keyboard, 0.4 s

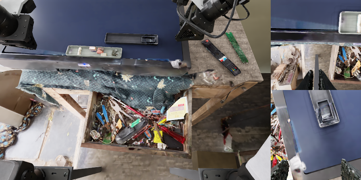R 142 339 367, -50 85 17, 33 1 94, 64. L -299 336 306, 0 97 24, 100 1 -5, 10. Camera 552, 0 90 43, 100 0 0

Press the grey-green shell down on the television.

R> d1 L> r1 x1
